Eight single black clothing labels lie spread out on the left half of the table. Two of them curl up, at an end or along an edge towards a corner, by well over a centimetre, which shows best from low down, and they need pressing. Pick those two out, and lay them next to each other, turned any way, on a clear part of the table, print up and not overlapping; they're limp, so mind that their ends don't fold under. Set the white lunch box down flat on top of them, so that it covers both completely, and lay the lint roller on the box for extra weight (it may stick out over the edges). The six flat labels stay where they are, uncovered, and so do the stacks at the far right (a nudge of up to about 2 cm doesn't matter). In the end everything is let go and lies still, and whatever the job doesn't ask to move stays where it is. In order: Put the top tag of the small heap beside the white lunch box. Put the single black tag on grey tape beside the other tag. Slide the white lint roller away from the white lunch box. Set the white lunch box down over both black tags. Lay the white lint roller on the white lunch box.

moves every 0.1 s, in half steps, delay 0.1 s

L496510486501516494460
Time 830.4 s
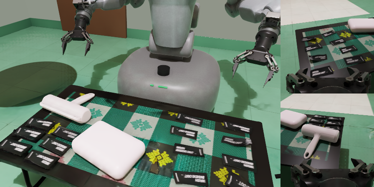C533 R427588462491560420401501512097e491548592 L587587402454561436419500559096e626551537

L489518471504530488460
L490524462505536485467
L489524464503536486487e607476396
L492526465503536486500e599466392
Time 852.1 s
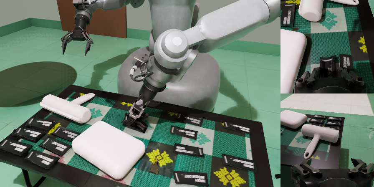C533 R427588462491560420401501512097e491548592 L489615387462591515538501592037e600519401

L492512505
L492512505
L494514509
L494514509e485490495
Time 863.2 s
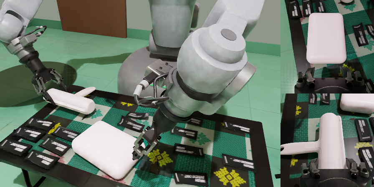C533 R425611413552582477460499408066e398506509 L499598341466591523557500582063e567508399

R493512504e502514499
R498510501
R496508498
R501504497
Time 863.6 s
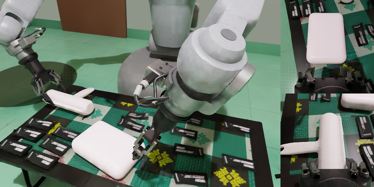C533 R424614413552582477460500408066e398507509 L499598341466591523557500582063e567508399

hold
hold
hold
R502500499500500500523
R502500499500500500523
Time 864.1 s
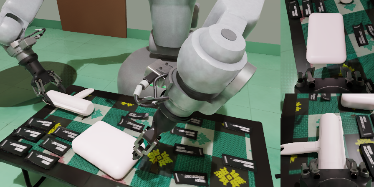C533 R424614413552582477460500408067e398508509 L499598341466591523557500582063e567508399

R500500500500500500520
R501500502502500499507
hold
hold
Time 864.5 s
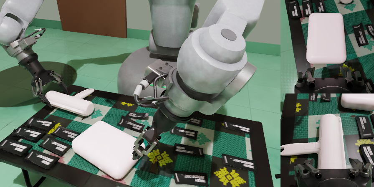C533 R425614413553582477460500408087e398507509 L499598341466591523557500582063e567508399

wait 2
R498460501
R498420501
R512412471494504506460
R531432452493508512460
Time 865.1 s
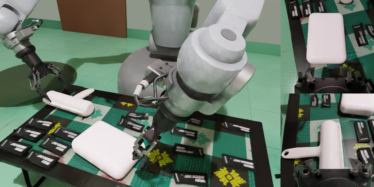C533 R424603411550583476458499409078e397505510 L499598341466591523557500582063e567508399

R550462444493506512465
R551482442493506512484e503512479
R546496449495506510494e504518476
R548494446495506510500
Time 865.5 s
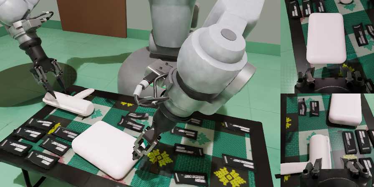C533 R431598401542586470453492412044e398503509 L499598341466591523557500582063e567508399

R546496442494508513500
R548498446495506510500
R548498446495506510500
R544498446495506510500
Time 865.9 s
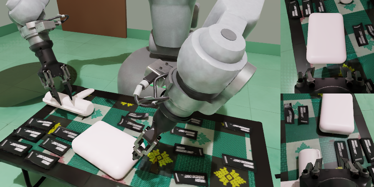C533 R439598389531588464448484416043e399505501 L499598341466591523557500582063e567508399

R547498451496504509500
R530500469497504507500
R527500476498502504500
R521502477498504504500
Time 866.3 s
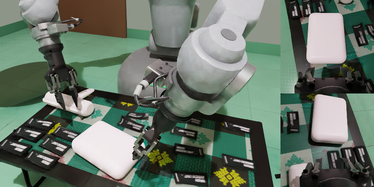C533 R445598381525589461446479418043e401506494 L499598341466591523557500582063e567508399

R523502476498504504500
R519502481498502504500
R518502484499502503500
R513500487499502503500
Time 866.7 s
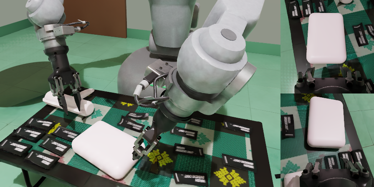C533 R448598377521589459445476420043e403507490 L499598341466591523557500582063e567508399

R511500488e505482482
R508502490499500503500e505478482
R506504491
R508504495499502503500
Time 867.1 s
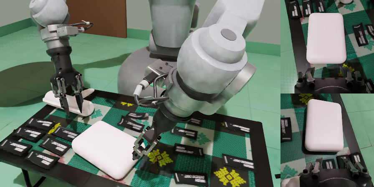C533 R450598375520589459445475420043e404505487 L499598341466591523557500582063e567508399

R506500494
R506502498e504486491
R503502501e502484492
hold
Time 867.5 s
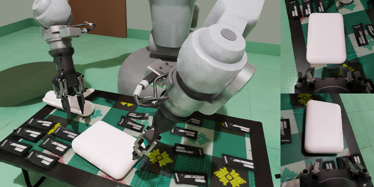C533 R451598374518589458444474421043e404504486 L499598341466591523557500582063e567508399

hold
hold
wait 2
R504522500 L498520501
R506542498 L497542502
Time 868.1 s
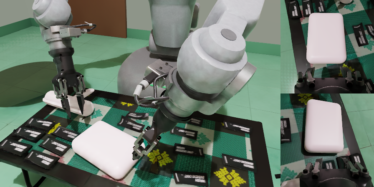C533 R451599373518588457444473421043e405504485 L498599340466591523557500582063e565510400

R507558500 L498556504
R506556498 L500556500
R512550492e514510474 L496548500
R519548488e517508468 L488546508
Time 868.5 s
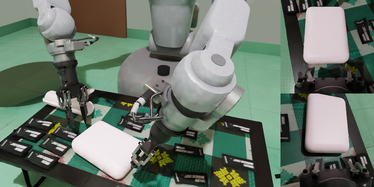C533 R453610373519589457444474421043e407508482 L497610342466591524558500582063e558516403

R522528486 L485524510
R522510486 L481508512
R519500485 L482498509
R524498485 L477498512
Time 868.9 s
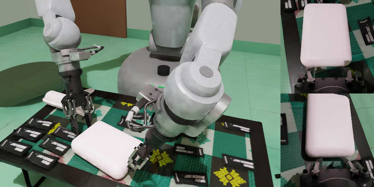C533 R455614370517589458444474422043e409508478 L495614343467591523556500583063e556518404

R527492490e510480479 L476492515
R525484494e507472481 L477488517500504504500
R525472494 L477478517502504506500
R526462493498496497500 L479470516502504503500e518482491
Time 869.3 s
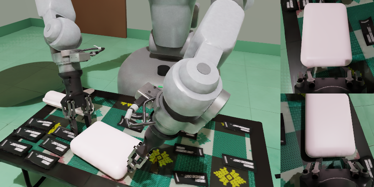C533 R455613370516590459443474422043e410505476 L495612343466592522556500583063e561515402

R523452492 L476460515
R521446492 L475454516503502505500
R525460491497496495500e501468494 L478468514503504505500
R523476492498496497500e505478492 L477486517503504505500
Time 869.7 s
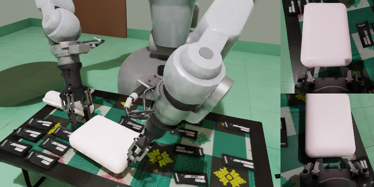C533 R455606370516590459442475422043e409502476 L496606343467592522556500583063e565512400

R522490493497494499500 L476494518
R522490493 L476496518
R523490492498496497500 L477496517
R523490492498496497500 L477496517
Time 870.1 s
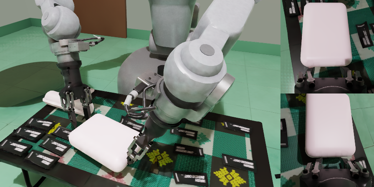C533 R455606370516590459443475422043e409500476 L495605343467592522556500583063e565511400

R523488492497496495500 L477496517
R523488492495496496500 L477496517
R523488492 L477496517
R523488492 L477496517
R523488492 L477496517
R523488492 L477496517
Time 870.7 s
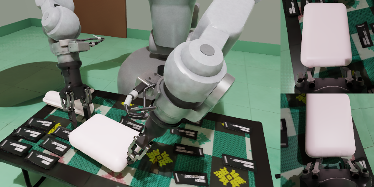C533 R455606370516590459443474422043e409500476 L495605343467592522556500583063e568511399

R535488513498492497500 L492496543503498505500
R544488536498488497500 L506496569503494505500
R551488546498486497500 L510494586502498503500
R545490548498488497500 L504494592502500503500
R546490549498488497500e491474515 L507492593503498505500
